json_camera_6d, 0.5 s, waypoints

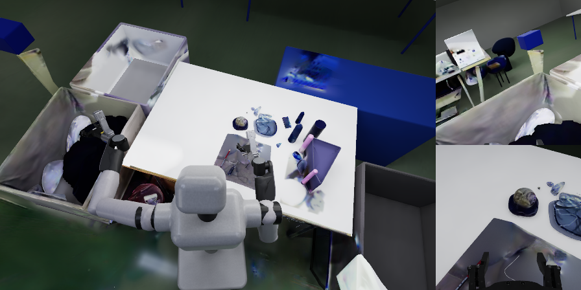R 159 -6 1366, -17 -42 89, 98 -14 12, 70. L -707 -90 1285, -84 -31 44, 54 -52 66, 70. Camera 1363, 2 -48 -88
{"right": {"position": [0.159, -0.006, 1.366], "rotation": [-0.078, -0.897, -0.435, 0.982, -0.144, 0.119], "gripper": 0.070}, "left": {"position": [-0.707, -0.090, 1.285], "rotation": [-0.029, -0.796, -0.604, 0.538, -0.522, 0.662], "gripper": 0.070}}

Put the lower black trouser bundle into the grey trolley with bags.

{"right": {"position": [0.159, -0.006, 1.366], "rotation": [-0.078, -0.897, -0.435, 0.982, -0.144, 0.119], "gripper": 0.070}, "left": {"position": [-0.700, -0.083, 1.225], "rotation": [-0.344, -0.705, -0.620, 0.580, -0.679, 0.450], "gripper": 0.070}}
